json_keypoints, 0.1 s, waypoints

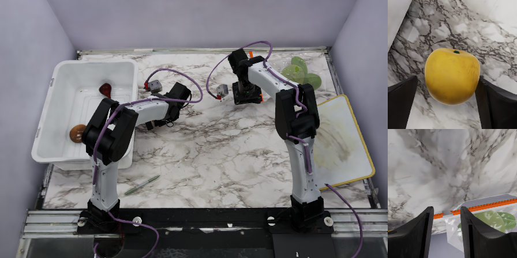R 469 -208 55, 22 -15 -96, 97 10 21, 37. L 387 176 28, 53 44 -72, 52 -85 -14, 74. Camera -195 16 970, 50 2 -87, 0 -100 -2
{"right": {"points": [442.3, -190.0, 170.6, 441.1, -210.9, 49.1, 496.4, -205.4, 60.9]}, "left": {"points": [323.6, 123.1, 114.8, 411.4, 136.4, 21.4, 362.9, 216.0, 34.5]}}

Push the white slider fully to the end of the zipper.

{"right": {"points": [439.4, -197.0, 170.5, 436.7, -218.8, 49.0, 493.0, -212.9, 60.4]}, "left": {"points": [323.3, 123.8, 115.2, 411.3, 136.1, 21.7, 362.5, 216.1, 34.0]}}
